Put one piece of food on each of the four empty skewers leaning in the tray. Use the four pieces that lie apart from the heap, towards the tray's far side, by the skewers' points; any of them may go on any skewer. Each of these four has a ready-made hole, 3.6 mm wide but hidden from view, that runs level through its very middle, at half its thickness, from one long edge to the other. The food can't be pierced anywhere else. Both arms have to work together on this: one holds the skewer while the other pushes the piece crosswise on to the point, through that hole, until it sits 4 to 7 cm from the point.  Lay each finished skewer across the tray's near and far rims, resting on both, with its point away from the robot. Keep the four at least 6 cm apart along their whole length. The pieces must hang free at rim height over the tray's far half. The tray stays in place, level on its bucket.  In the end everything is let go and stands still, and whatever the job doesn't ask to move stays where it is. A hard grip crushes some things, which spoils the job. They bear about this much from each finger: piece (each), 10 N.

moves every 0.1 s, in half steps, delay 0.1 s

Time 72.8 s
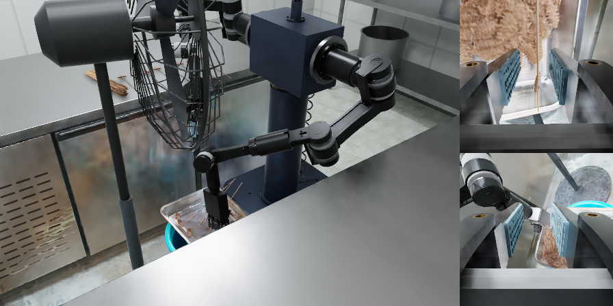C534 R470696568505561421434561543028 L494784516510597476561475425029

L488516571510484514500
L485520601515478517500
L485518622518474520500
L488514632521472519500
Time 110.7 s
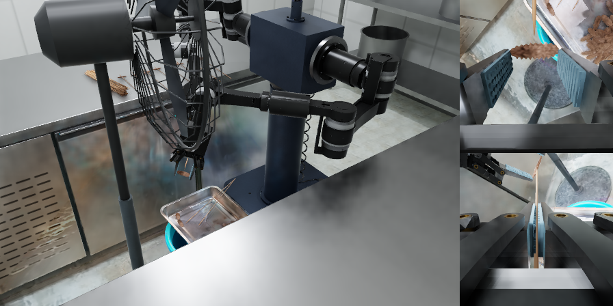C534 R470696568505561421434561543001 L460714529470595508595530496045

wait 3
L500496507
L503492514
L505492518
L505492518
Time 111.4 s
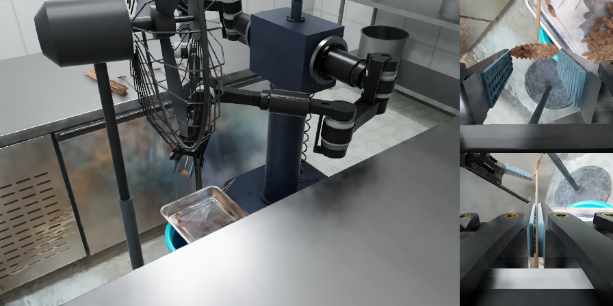C534 R470696568505561421434561543001 L460713531470595508595531497045

L505490521
L504490522
L503494514
L502494511
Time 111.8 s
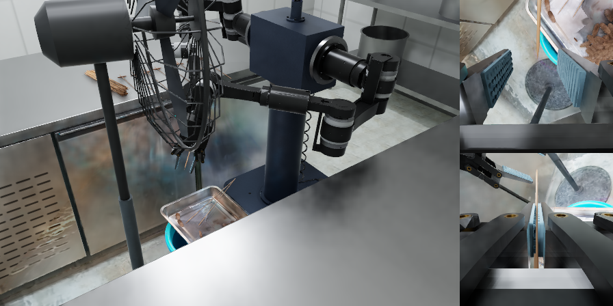C534 R470696568505561421434561543001 L461711535470595508595531497045

L503492514
L504494515
L503494514
L503494514
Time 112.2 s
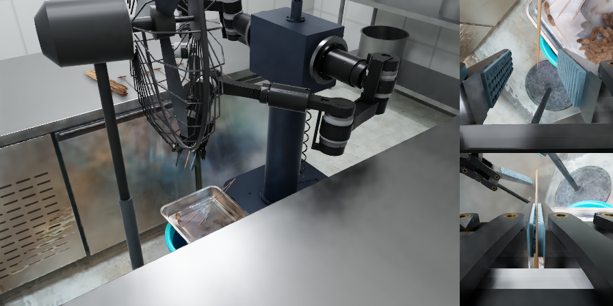C534 R470696568505561421434561543001 L462709537470595508595531497045

L504496512
L503496509
L502496508
L502496508
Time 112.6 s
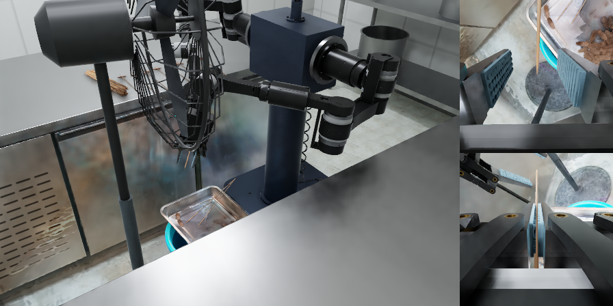C534 R470696568505561421434561543001 L462708540470595508595531497045

L503496509
L502496508
L501496506
L501498506
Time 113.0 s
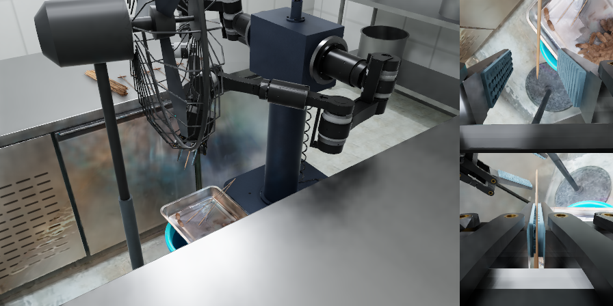C534 R470696568505561421434561543001 L462707542470595508595531497045

L501498506
L502498504
L502498504
L501498506
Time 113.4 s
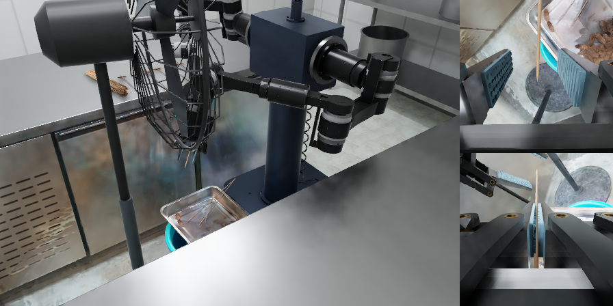C534 R470696568505561421434561543001 L463707543470595508595531497045

L501498506
L502498504
L502498504
L501498506
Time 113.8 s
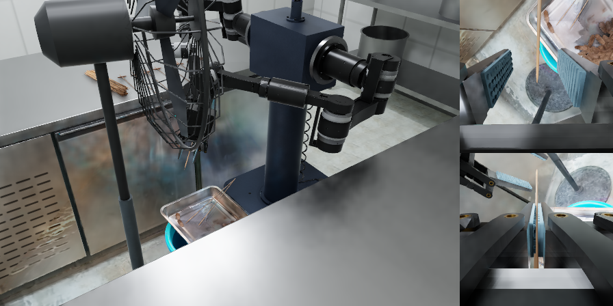C534 R470696568505561421434561543001 L463707543470595508595531497045

L499498504
L501498503
L502498504
L501498506
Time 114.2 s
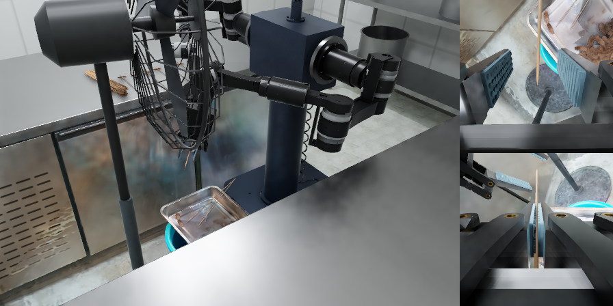C534 R470696568505561421434561543001 L463706544470595508595531497045

hold
hold
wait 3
L508492498500500500510
L518484498500500500510
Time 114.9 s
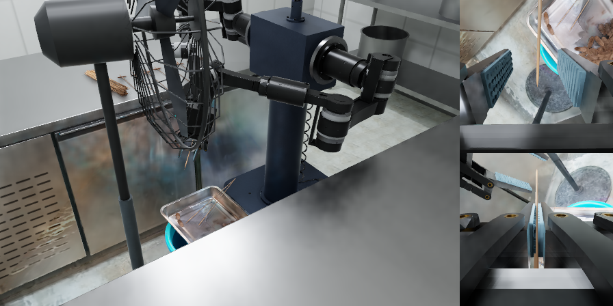C534 R470696568505561421434561543001 L464706545470595508595531496046

L518484498500500500508
L519488496
L524492497
L521496497
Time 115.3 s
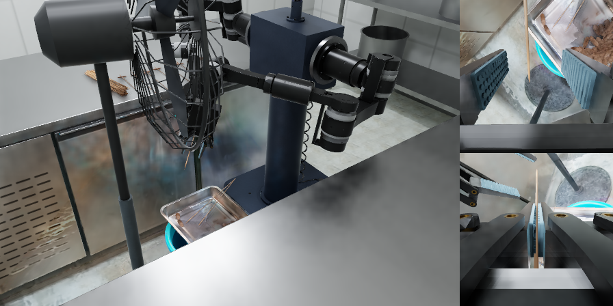C534 R470696568505561421434561543001 L467703545470595508595531496053

L521500497
L526504498
L524504497
L522508496498502499500
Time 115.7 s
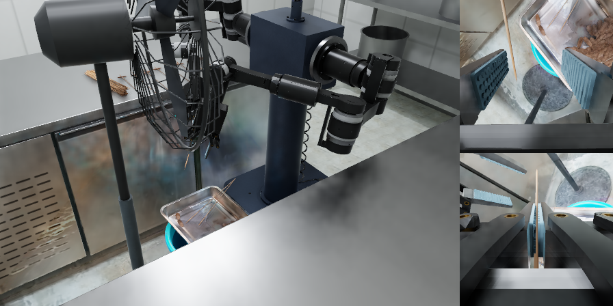C534 R470696568505561421434561543001 L473703545470595508595530496053

L524512497495502497500
L521512497
L517516500494500494500
L517520497491500492500
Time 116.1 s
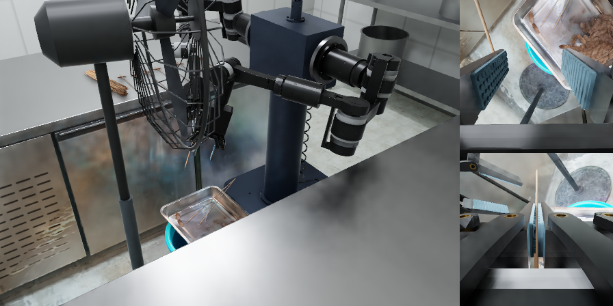C534 R470696568505561421434561543001 L478705544472596506596528495053

L516518498492502494500
L513520499490502493500
L513524499490502490500
L513524502490502490500
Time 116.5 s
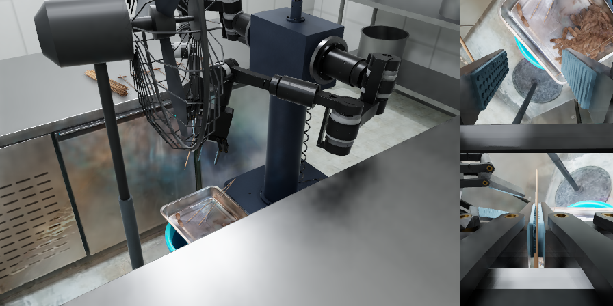C534 R470696568505561421434561543001 L481710543478597499597522492053

L513524499490502490500
L511526498490502490500
L511524498490502490500
L510524500491502492500
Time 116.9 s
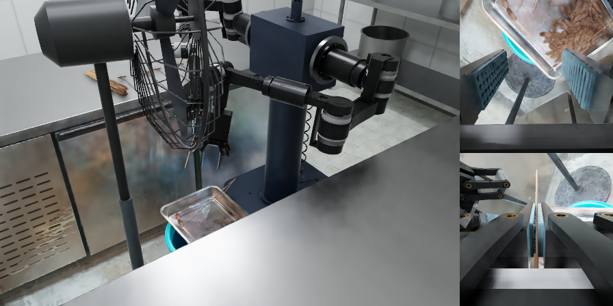C534 R470696568505561421434561543001 L484715543485598491598514490053

L508526498491502492500
L508526498491502492500
L508526498493502493500
L508526498492502494500
